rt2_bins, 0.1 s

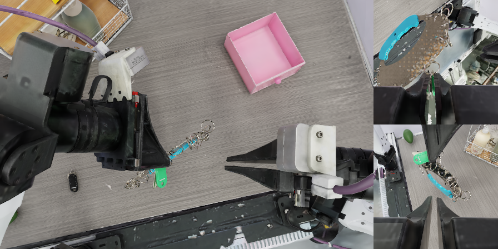R 143 -63 369, 31 91 -27, 95 -32 0, 10. L 179 41 342, -7 -66 -75, -26 -71 65, 4. Camera 141 5 764, 18 -4 -98, -22 -98 0

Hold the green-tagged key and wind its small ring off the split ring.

0 128 128 128 128 128 128 225 128 128 128 127 129 129 255
